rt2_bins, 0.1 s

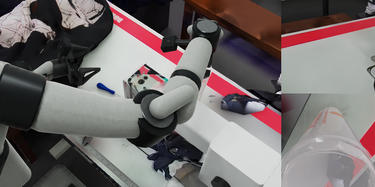R 552 -204 209, 0 0 -100, 86 51 0, 84. L 408 109 121, 91 -39 -16, -40 -92 0, 89. Camera -10 -506 1034, 39 37 -84, 67 -74 -1

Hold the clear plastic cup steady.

0 128 132 128 127 128 127 26 128 128 128 128 128 128 3
